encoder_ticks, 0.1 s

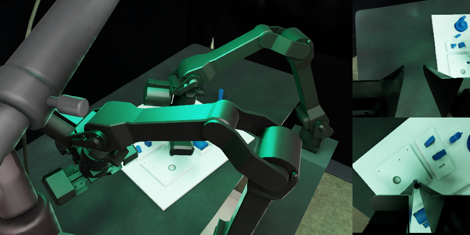R joints 45 117 89 -51 0 0, 305 53 48, 14 14 -98, 71 -71 0, 9. L joints 16 83 63 -44 12 24, 339 306 133, 47 -9 -88, -20 -98 0, 40. Camera -68 533 652, 46 -62 -63, -80 -60 0
2558,3377,3062,1469,2048,2046,9,2227,2991,2766,1547,2189,2320,40

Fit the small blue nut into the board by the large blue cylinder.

2558,3379,3055,1478,2047,2046,0,2227,2991,2766,1547,2189,2320,40
